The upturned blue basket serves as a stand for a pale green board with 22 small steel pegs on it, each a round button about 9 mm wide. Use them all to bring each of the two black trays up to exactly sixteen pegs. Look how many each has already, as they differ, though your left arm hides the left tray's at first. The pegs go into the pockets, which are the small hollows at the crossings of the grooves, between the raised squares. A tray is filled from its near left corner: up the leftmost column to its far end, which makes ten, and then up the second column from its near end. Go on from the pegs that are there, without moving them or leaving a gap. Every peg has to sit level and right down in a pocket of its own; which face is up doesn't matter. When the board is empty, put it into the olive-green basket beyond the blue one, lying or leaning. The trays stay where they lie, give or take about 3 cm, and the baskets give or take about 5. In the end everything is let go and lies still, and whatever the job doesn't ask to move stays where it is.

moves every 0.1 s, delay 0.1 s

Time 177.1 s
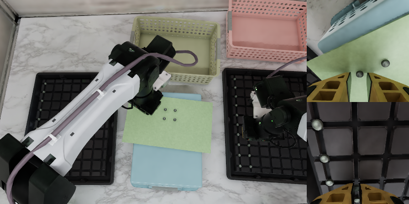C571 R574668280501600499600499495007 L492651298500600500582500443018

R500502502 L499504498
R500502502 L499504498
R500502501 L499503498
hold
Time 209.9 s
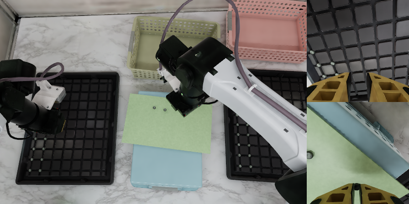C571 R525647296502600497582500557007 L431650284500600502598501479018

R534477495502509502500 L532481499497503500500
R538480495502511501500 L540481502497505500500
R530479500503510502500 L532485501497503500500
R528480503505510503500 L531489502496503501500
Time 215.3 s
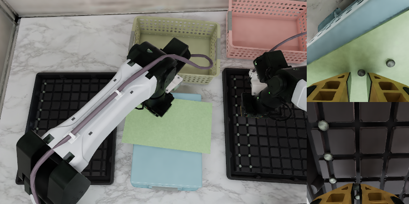C571 R574667296500600499600500494007 L499651297498600498578500438018

R501506499 L502500499
R501507499 L502500499
R502507498 L502501499
R501506499 L502501499
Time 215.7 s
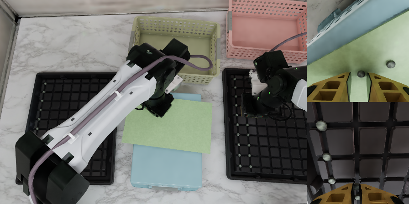C571 R574667296500600499600500494007 L499652297499600499578500438018

R501506499 L502501499
R500506499 L502501499
R500506498 L502501498
R500506499 L501501498
R500505499 L501501498
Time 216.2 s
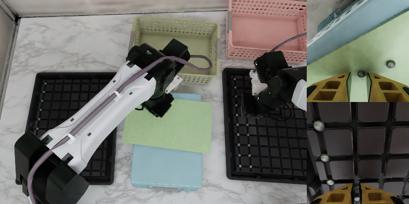C571 R575668295500600498600500494007 L499652297499600500578500438017

R500502501 L501501499
L501500499
L501501498
hold
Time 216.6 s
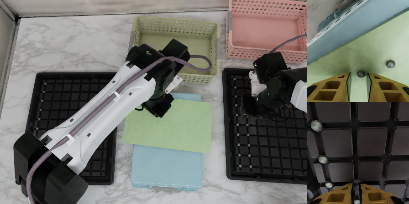C571 R575669296500600499600500494007 L499652297499600500578500438017

hold
hold
hold
hold
R500500499500500500514 L500500500500499500495
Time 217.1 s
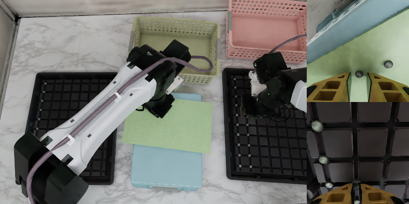C571 R575669296500600499600500495007 L499652296499600500578500438017

R500500499500500500510 L500500500500500500495
R500500499500500500506 L499500501500500500493
L498500502500500500495
L498500502500500500495
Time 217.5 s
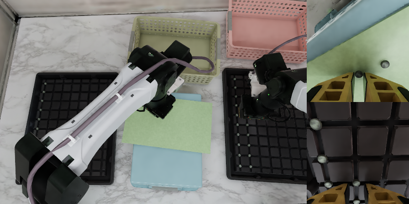C571 R575669295500600499600500495018 L500652296500600500578500438008

L497500502501499501495
L497500502501499501495
L497500502500500501495
L498500503500500501506
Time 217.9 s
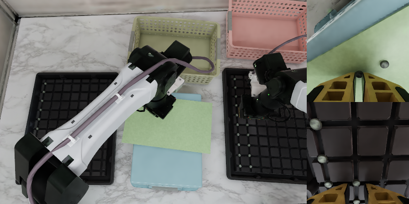C571 R575669295500600499600500495018 L500652296500600500578500438007

L498500503
L498500503
L498500502
L499500502
hold
R500495501 L500496501
R500492501502500500500 L500491501
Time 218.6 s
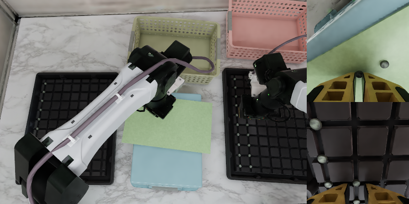C571 R575669295500600499600500495018 L500651296500600500578500438007

R501486500 L491479499500498500500
R502480499503500500500 L481468496500495500500
R502479499504500500500 L480469495500495500500
R503477498504500499500 L469467494501493499500
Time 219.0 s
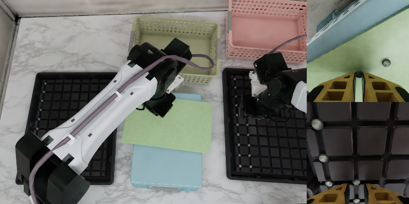C571 R575667296500600501600500495018 L498651296498600498579500439007

R504478496 L462465493502492498500
R505479494 L453465490503490498500
R505483495501500499500 L463471491503493498500
R505481496 L464478490502493499500
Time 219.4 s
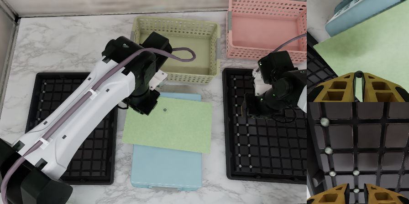C571 R575664295500600502600501495018 L486645296499600498585500447007

R506480496503500499500 L463484491502493499500
R507478495503500499500 L457486489502492499500
R506481496 L467484495504494498500
R507482494 L468483498506495497500
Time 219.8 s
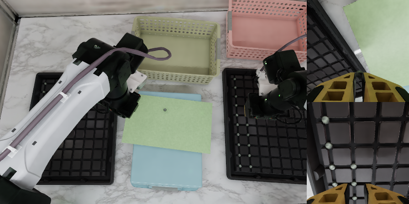C571 R576660295499600505600501495018 L474644292497600494589500455007

R507483492501499499500 L467486498507495497500
R508481492 L459489495506495498500
R507482494 L468488498506496498500
R507484492502500499500 L468489500507496497500
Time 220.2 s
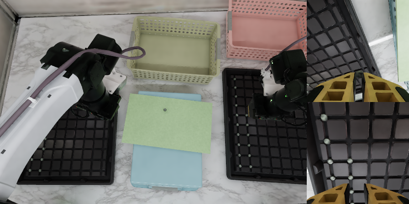C571 R578657294499600507600501495018 L462644290498600494593499463007

R507485492 L467492499507496498500
R509483490502500499500 L460495496506495498500
R508486491 L469492499506496498500
R508487489501500498500 L469493500507497499500
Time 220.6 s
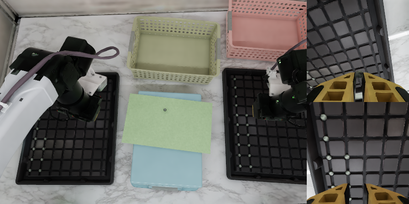C571 R579654293499600509600501495018 L450645289499600494596499471007

R508489488 L468496499507497499500
R509487487501500498500 L461500496506496499500
R508488489 L469497498507497499500
R509489489 L470499500507497500500
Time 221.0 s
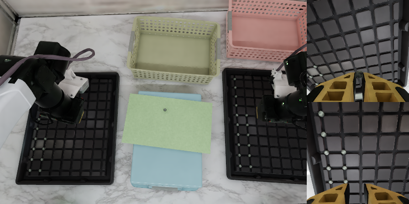C571 R581651291499599511600501495018 L439648287500600493598498478007

R509489489501499499500 L470503500507497500500
R511489487 L463507498507496500500
R509489489 L470503499507497500500
R508489489501499499500 L473505501508497501500
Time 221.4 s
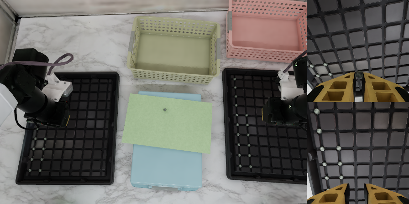C571 R583649289499599512600501495018 L429653285501600493599498485007

R508490488501499498500 L473508503508497501500
R509490487501500498500 L470513501507496501500
R508490489 L473509502507497501500
R508491490501500499500 L480510504507497502500
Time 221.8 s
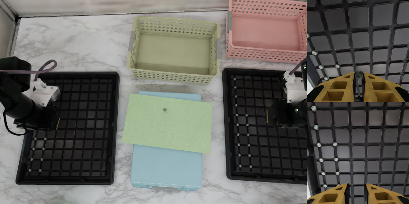C571 R585647287500599514600501495018 L421658284502600495600498492007

R507493490 L485511504506498502500
R507493490501500499500 L487513503505497502500
R506493491 L487512503504497501500
R505493492 L488511503504498501500
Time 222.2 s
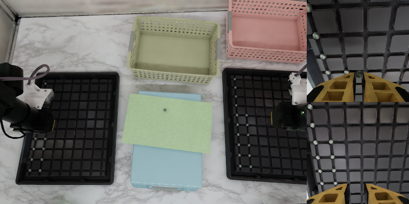C571 R587647286500599515600501495018 L417661284501600498600499496007

R504494493 L490510502503498501500
R503495494 L494507501
R503494493501499499500 L495506501
R503494493 L496507501502499501500
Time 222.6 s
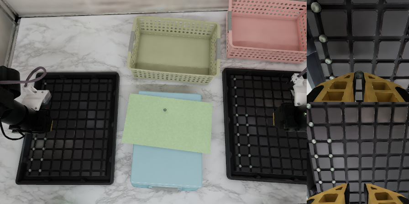C571 R588646285500599515600500495018 L415664285501600499600499498007

R504493492 L495509500
R504493493 L495509500502498501500
R503495494 L496506500
R502496494 L497503500
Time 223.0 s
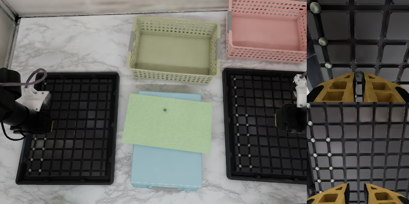C571 R589645285501599517600500496018 L414666284501600499600499499007

R501496494 L497501501
R501496495 L497501500
R501496495 L498501500
R501496496 L498501500
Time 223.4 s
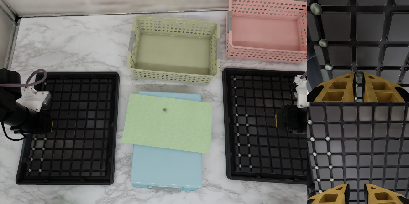C571 R589645284501599516600500496018 L414667285501600499600499499007

R501498497
R501499498 L498498501
L498498501
L499497500
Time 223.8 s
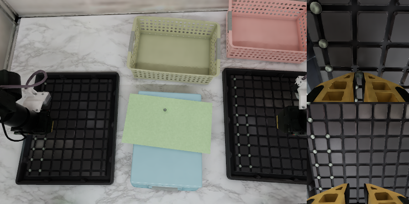C571 R589644283501599516600500496018 L414667285501600500600499500007

L499497500
L500497500
L500497500
L499498500
L498499500
L498500500
L498502501
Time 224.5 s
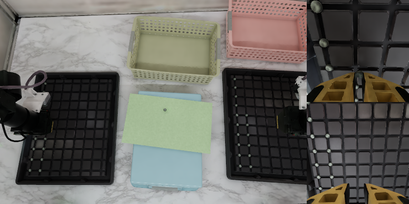C571 R589644283501599516600500496018 L414667284501600500600499500007

L498502501
L497502501
L497503501
L498503500
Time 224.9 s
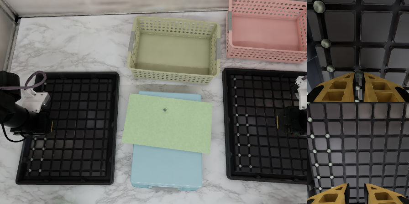C571 R589644283501599516600500496018 L413668284500600500600500501007

L499503500
L499502500
L499502500
hold
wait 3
